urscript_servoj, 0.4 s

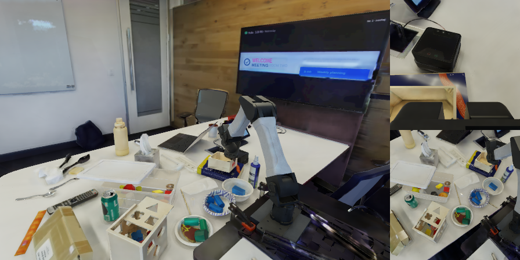R joints -28 130 75 5 36 31, 398 -301 119, 18 -76 -63, -96 -28 7, 3. Camera -168 566 649, 68 -66 -33, -69 -73 3
servoj([-0.4820, 2.2760, 1.3065, 0.0791, 0.6312, 0.5459])
rq_move(245)

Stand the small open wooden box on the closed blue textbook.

servoj([-0.4937, 2.2546, 1.3161, 0.1331, 0.6426, 0.5439])
rq_move(255)
